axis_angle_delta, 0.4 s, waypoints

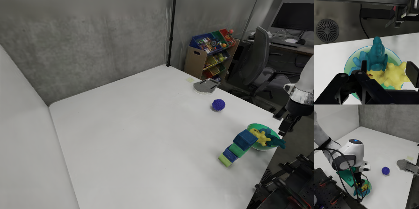R 317 -144 182, -18 -7 -98, -6 100 -6, 64. Camera 287 528 636, 66 -37 -66, -48 -88 1

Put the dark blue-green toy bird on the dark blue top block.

position: -2.1 -1.2 -8.0; rotation: 0.31 -0.87 -0.38 1.2; gripper: 6.4
